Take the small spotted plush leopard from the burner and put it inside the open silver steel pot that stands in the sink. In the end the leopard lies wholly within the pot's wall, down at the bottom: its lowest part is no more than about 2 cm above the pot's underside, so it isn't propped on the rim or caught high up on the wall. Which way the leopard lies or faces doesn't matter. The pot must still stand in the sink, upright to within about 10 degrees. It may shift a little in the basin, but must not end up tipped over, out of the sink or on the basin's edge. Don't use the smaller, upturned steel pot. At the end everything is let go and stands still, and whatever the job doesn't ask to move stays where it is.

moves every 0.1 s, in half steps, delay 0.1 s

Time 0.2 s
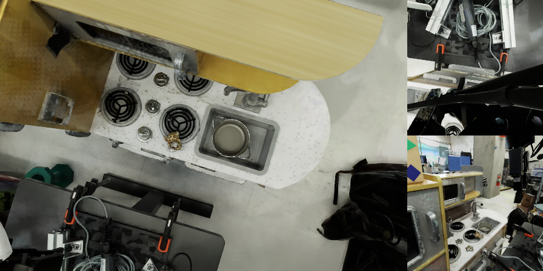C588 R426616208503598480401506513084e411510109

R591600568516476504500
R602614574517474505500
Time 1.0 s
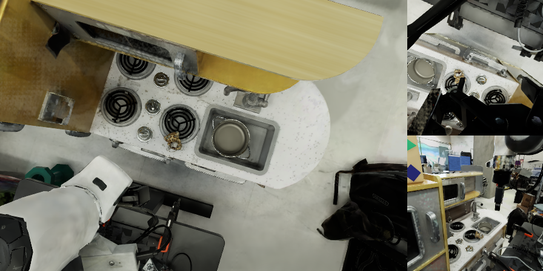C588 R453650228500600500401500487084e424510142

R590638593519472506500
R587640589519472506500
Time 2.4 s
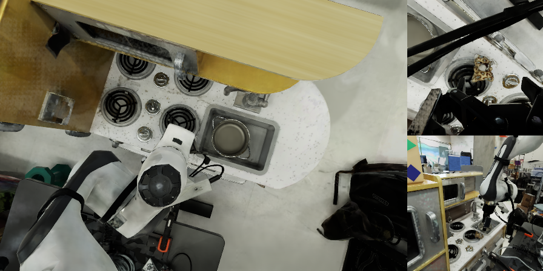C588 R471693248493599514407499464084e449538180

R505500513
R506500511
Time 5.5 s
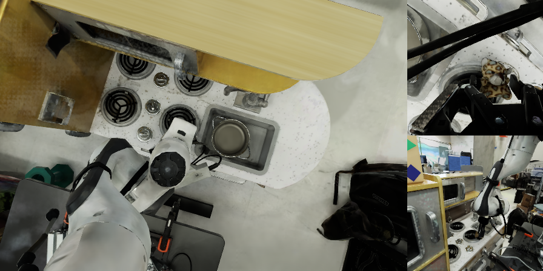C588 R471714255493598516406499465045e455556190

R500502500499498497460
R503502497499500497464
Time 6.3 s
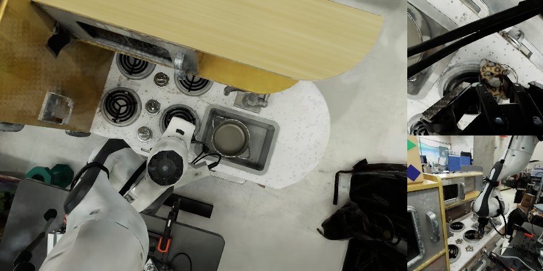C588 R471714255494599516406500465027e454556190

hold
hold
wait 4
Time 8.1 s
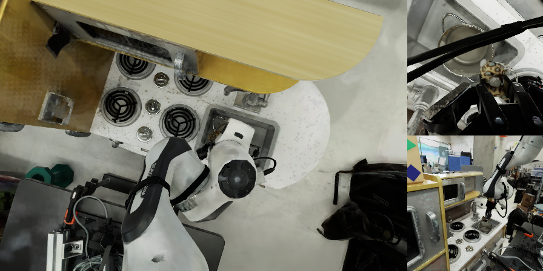C588 R509701255495598520406502467027e468554179

R552558532501492507490
R535560531501494507490
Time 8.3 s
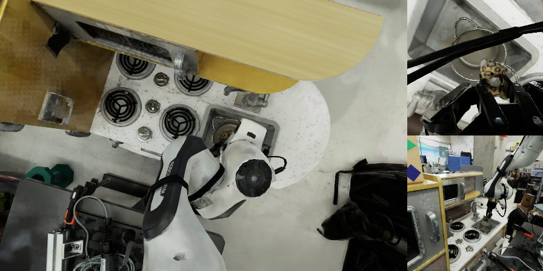C588 R515705256495598520406502467027e471559179

R516550528502494505490
R507538525502494505490
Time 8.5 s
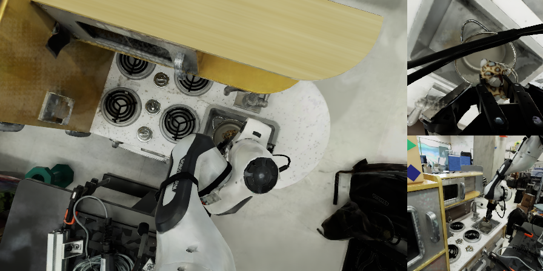C588 R517709257494598520406501467027e472563180

R500522522502494505490
R499506519500494504490
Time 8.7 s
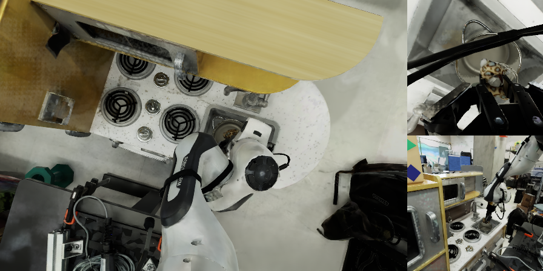C588 R517712257494598520406501467027e473566180

R498498516500494504490
R496494516500494504490
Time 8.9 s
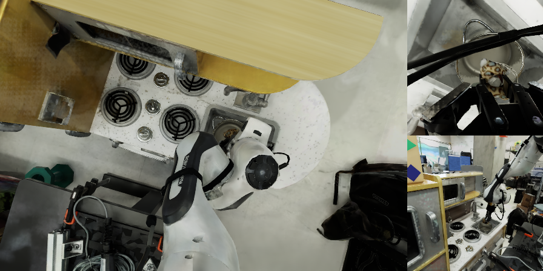C588 R518713258494598520406501467027e473567180

R493494512500494504490
R491496511500494504490
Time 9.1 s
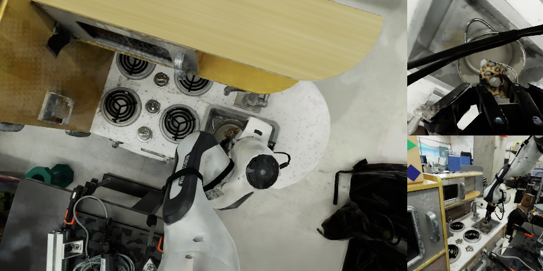C588 R518712258494598520406501467027e473567180

R492496510500494504490
R495498507
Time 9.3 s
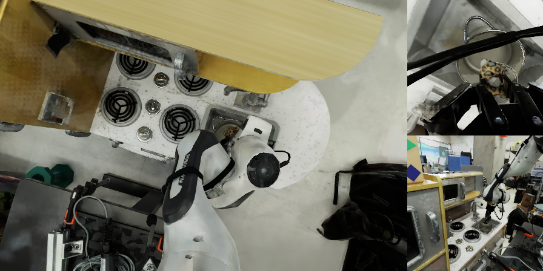C588 R517712259493598520406500465027e473567180

hold
hold
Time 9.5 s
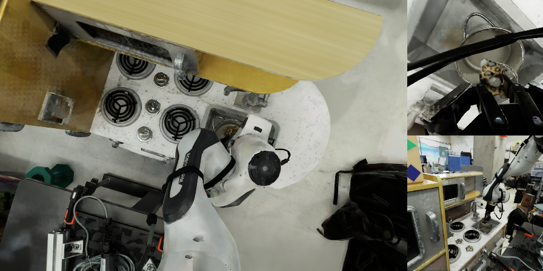C588 R517712259492598520407500464027e473567180

hold
hold
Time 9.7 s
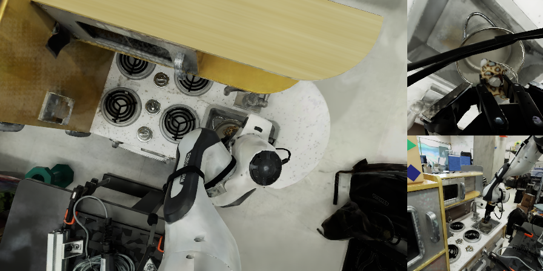C588 R517712259492598520407500464027e474568180

hold
hold
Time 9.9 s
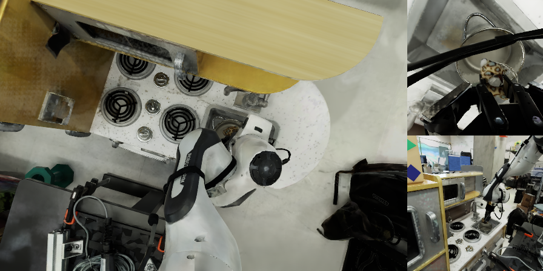C588 R517712259491598520407499464027e474568180

hold
R500516500
R500534500
R500554500
R502566501
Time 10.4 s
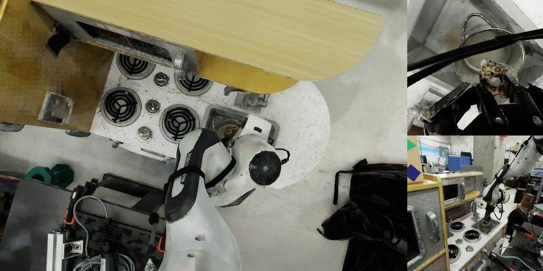C588 R516715259491598520407498464027e474570181

R505568504
R508564506
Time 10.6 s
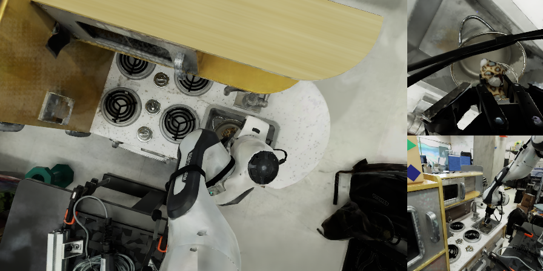C588 R516720258490598519407497464027e475574181

R511556509
R511548509504502495490
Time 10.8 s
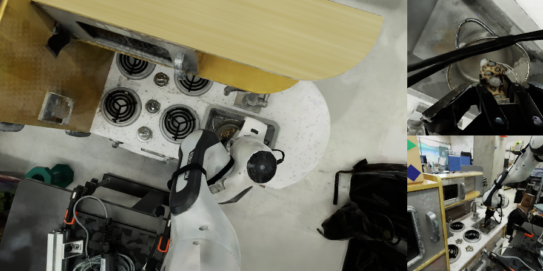C588 R515724258489598519407497464027e475577182

R511538511504502495490
R511532511504502495490
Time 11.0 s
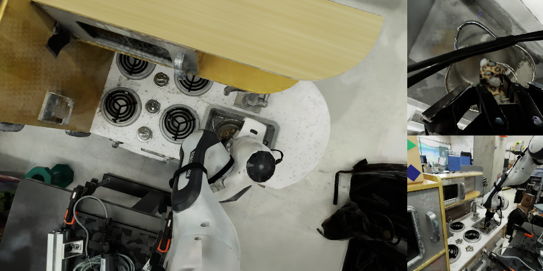C588 R516727258489598519407496464026e475580182

R511524511504502495490
R511518509504502495490
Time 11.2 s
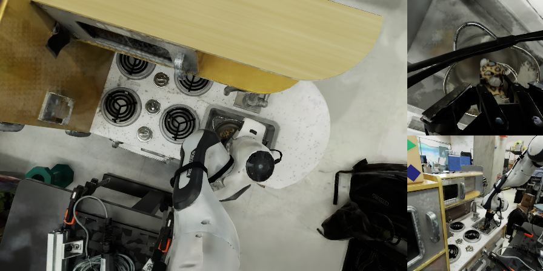C588 R516729258489597519407496464026e475582182

R510512508502502494524
R508508507502500494524
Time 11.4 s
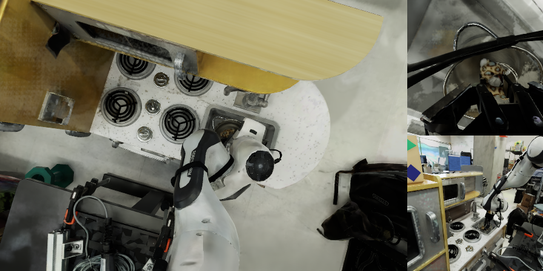C588 R516730258489597519407496465026e476583182

R508504506502500494524
R507504505502500494516
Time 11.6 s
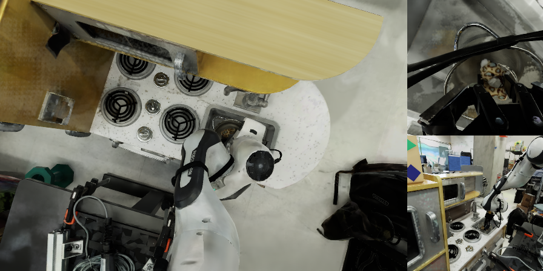C588 R516731258489597520407497465042e476584182

R507502505502500494508
R507504505
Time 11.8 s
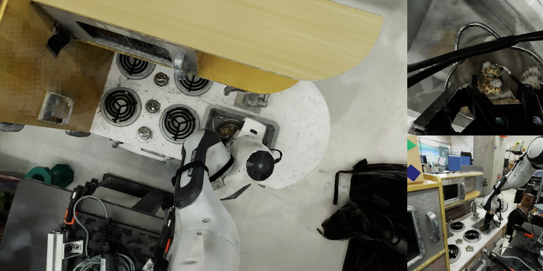C588 R516731259489597520406497465050e476584182

R505504504
R501504503
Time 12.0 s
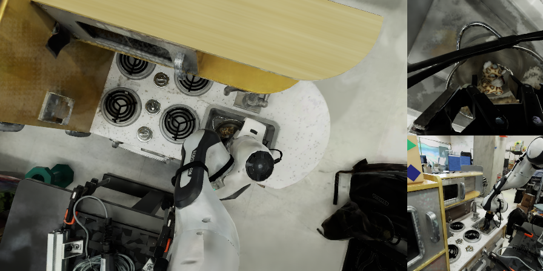C588 R517731259490597520406498465050e476584182

R501502503
hold
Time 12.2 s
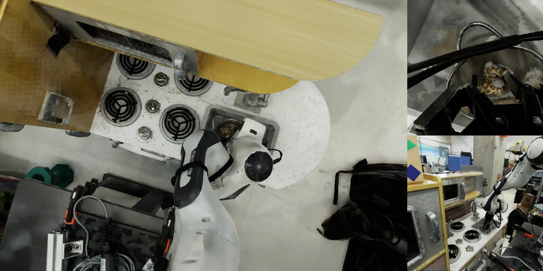C588 R517731259491597521406499465050e476584182

hold
hold
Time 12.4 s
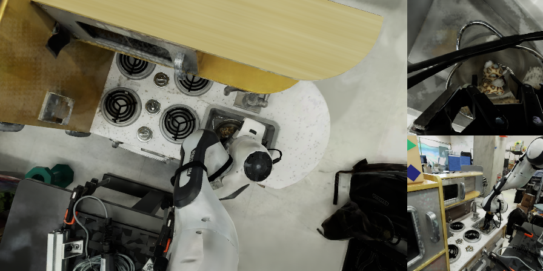C588 R517731259491597521406499465050e475585182

R501480498
R502462496
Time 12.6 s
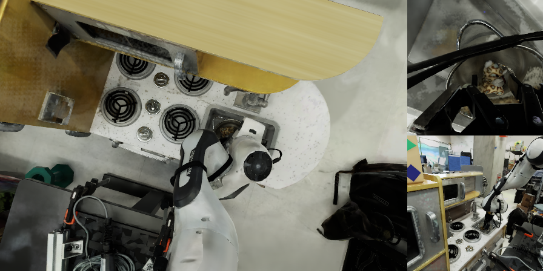C588 R517731259491597521407499464050e475584182

R500424494
R496390490
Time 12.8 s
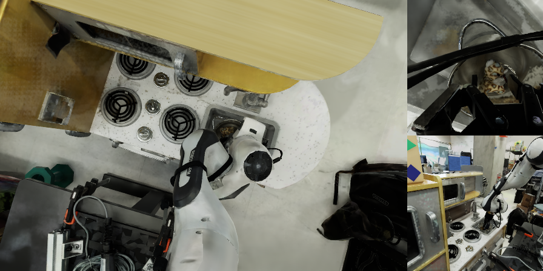C588 R518729260492597522407500464050e475583182

R488362476497502503535
R477348460496502505535
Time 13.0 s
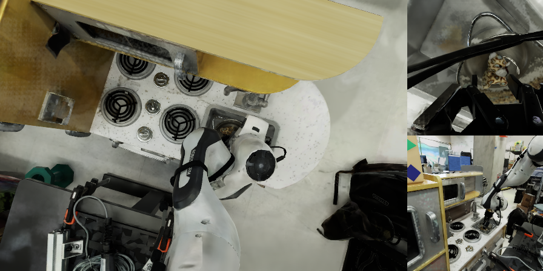C588 R520722262494597523407503464052e475578182

R469358444495502507532
R462374430494502508523
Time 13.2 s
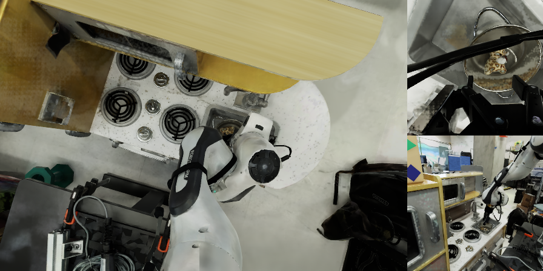C588 R520712262495597524407504464070e474570180

R459402427492504510514
R458426429492502510506
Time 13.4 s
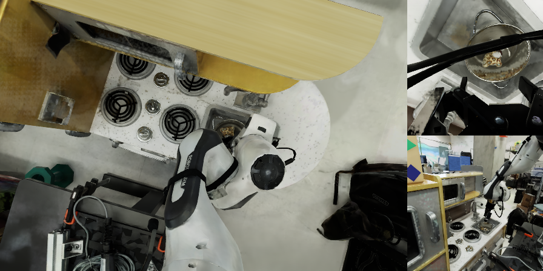C588 R520705259495597524407504464085e474562178

R461450441493502508500
R466468456494502508500
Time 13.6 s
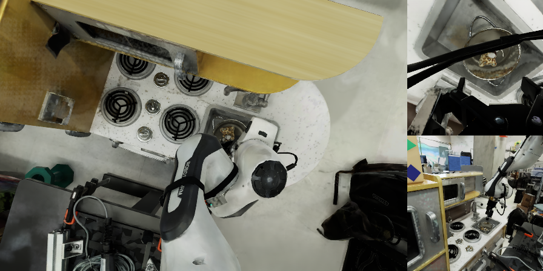C588 R519701256495597523407503464084e473558176

R471478464494502508500
R475482472497504507500
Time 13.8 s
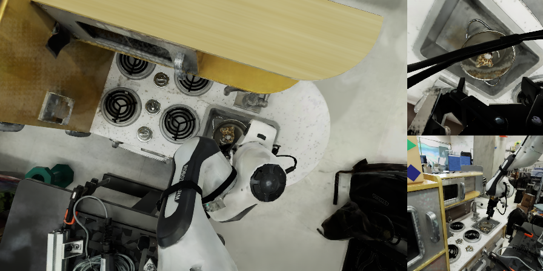C588 R518701255494597522407503463084e473557176

R478482474497504507500
R481480477497504507500
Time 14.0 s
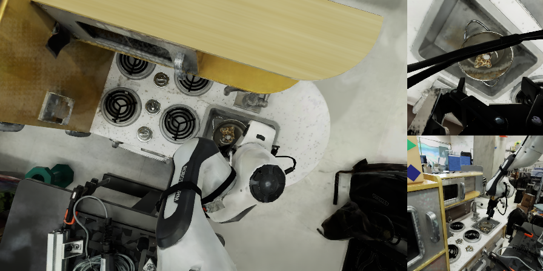C588 R517701254494597522407502464084e473556175

R484480481498504506500
R488484487
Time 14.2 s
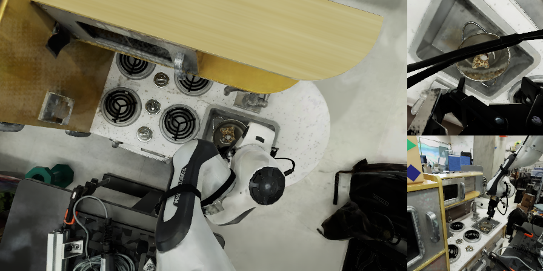C588 R516700253493597521407501464084e472555174

R492490493
R494498498
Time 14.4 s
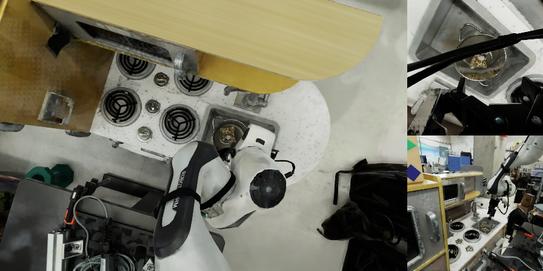C588 R515698252492597521406500465084e472553174

hold
R500504504
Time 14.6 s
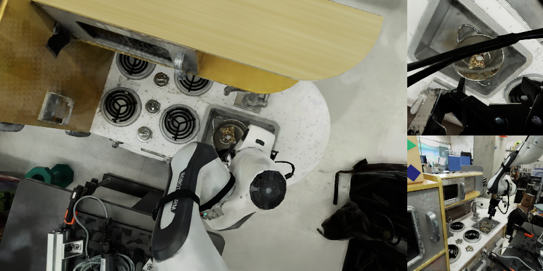C588 R515698251492597521406499465084e472553173

R503504503
R503504503
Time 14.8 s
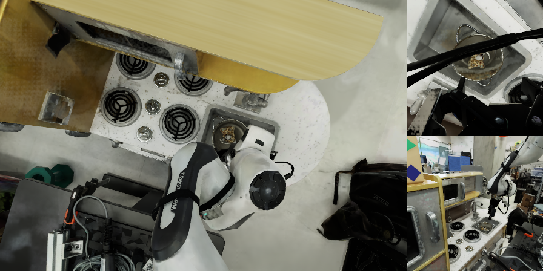C588 R514698251491597521406499465084e472553173

R503504503
R503504503
R503504503
R503504503
R503504503
R503504503
R503504503
R503504503
R503504503
R505504504
R505502504
R503502503
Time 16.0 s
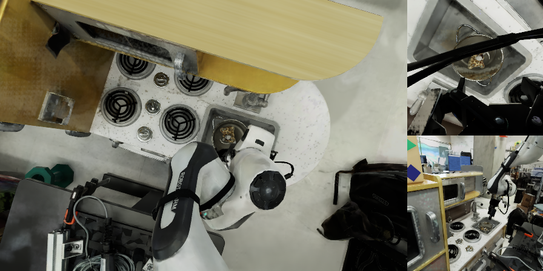C588 R515698252491597521406499465084e472553174

hold
hold
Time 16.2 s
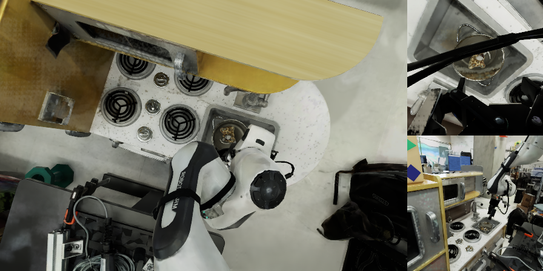C588 R515698252491597521406499466084e472553174

hold
hold
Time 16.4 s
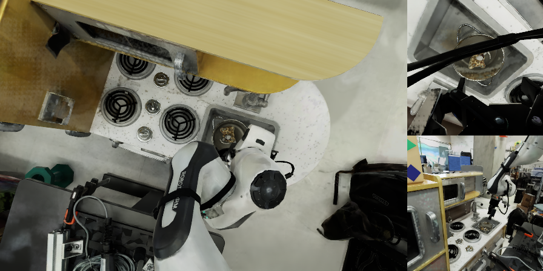C588 R515698252491597521406499465084e472553174

hold
hold
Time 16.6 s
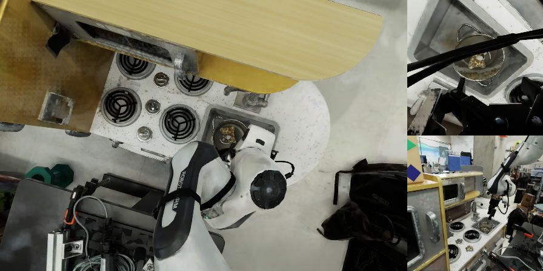C588 R515698252491597521406499465084e472553174

hold
hold
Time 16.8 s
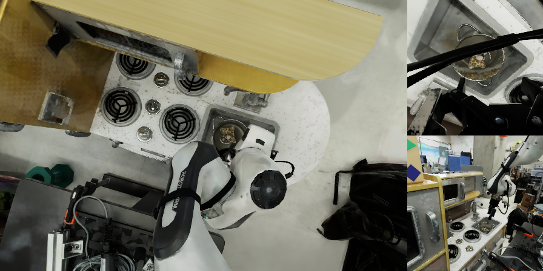C588 R515698252491597521406499465084e472553174

hold
hold
